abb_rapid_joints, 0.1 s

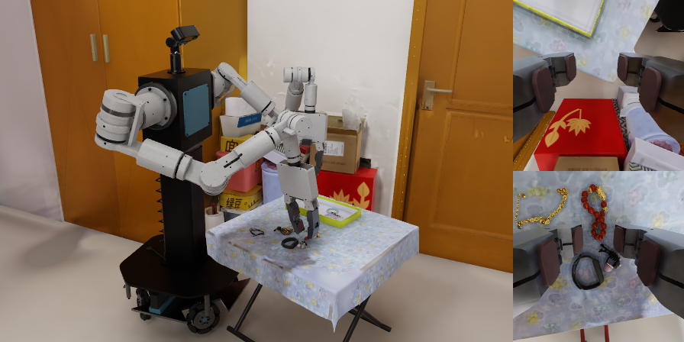R joints 159 -102 50 55 -146 105 -18, 569 -91 36, 17 10 -98, 85 -51 10, 55. L joints -137 -79 129 -113 -54 135 23, 457 340 111, 0 0 -100, -100 2 0, 71. Camera 946 -1676 873, -32 88 -34, 94 34 0
T_ROB_R: MoveAbsJ [159.5,-102.1,50.0,54.8,-145.5,104.7,-17.8], vmax, fine, tool0;
T_ROB_R: g_MoveTo 55.0;
T_ROB_L: MoveAbsJ [-137.1,-78.5,129.5,-113.5,-54.1,135.1,22.7], vmax, fine, tool0;
T_ROB_L: g_MoveTo 71.0;

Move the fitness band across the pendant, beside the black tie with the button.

T_ROB_R: MoveAbsJ [160.6,-102.7,51.4,54.5,-146.0,107.1,-10.5], vmax, fine, tool0;
T_ROB_R: g_MoveTo 61.5;
T_ROB_L: MoveAbsJ [-137.3,-78.8,129.6,-113.1,-53.9,134.9,22.8], vmax, fine, tool0;
T_ROB_L: g_MoveTo 70.7;
